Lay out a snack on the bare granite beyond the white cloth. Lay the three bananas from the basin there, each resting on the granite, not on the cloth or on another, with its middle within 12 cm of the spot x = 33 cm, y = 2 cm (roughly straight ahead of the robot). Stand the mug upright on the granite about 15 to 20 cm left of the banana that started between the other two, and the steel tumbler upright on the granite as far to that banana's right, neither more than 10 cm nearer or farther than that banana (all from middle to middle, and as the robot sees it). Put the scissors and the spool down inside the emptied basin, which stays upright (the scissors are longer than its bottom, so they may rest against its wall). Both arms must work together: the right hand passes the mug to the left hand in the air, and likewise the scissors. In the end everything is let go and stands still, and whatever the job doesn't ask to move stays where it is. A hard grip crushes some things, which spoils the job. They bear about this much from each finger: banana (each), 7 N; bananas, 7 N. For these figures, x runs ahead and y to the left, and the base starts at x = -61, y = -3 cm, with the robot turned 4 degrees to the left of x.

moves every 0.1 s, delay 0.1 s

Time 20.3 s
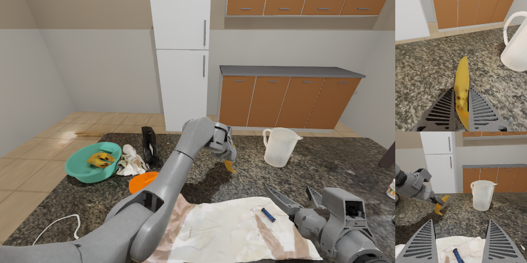C533 R569612334500539592600503499119e546565173 L538643400528579554592493462030e458587298 E500533

L516525493490500507500e516464528
L503517502496498504500
L501513503
L501508501500500499514
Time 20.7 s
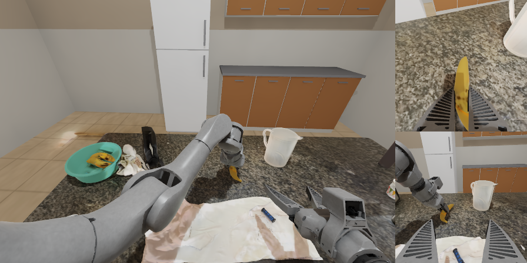C533 R569612334500539592600503499119e546565173 L544653397521587545593497463030e465577306 E500533

L499504501500500500514e495497504
L498501501500499500508e496497504
L497501502
L498502501
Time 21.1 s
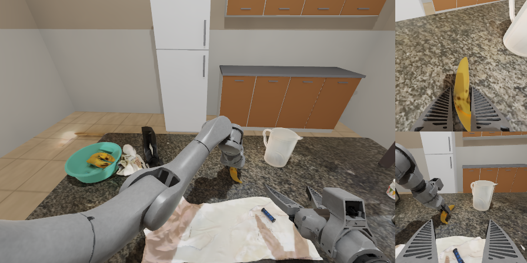C533 R569612334500539592600503499119e546565173 L544654397521587545593497463042e464576307 E500533

hold
hold
hold
hold
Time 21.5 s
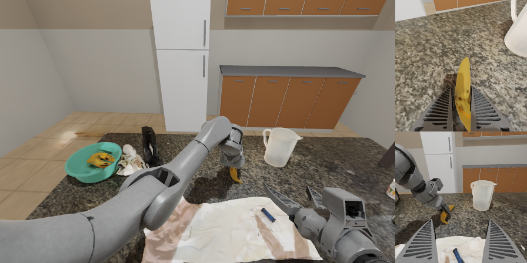C533 R569612334500539592600503499119e546565173 L543654398521587545593496463042e464576307 E500533

hold
hold
hold
L499488497
